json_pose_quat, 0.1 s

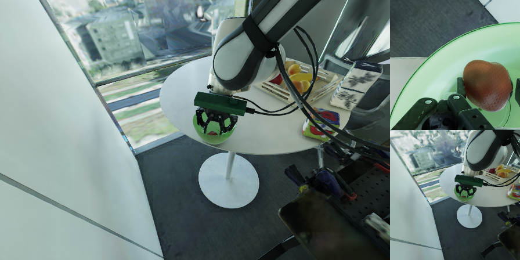R 480 346 29, -10 26 -96, 69 71 12, 51. Camera 153 539 448, 65 -26 -71, -44 -90 -8
{"arm": {"position": [0.480, 0.346, 0.029], "rotation": [0.096, -0.366, -0.920, -0.101], "gripper": 0.051}}

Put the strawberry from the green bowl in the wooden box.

{"arm": {"position": [0.479, 0.346, 0.030], "gripper": 0.047}}
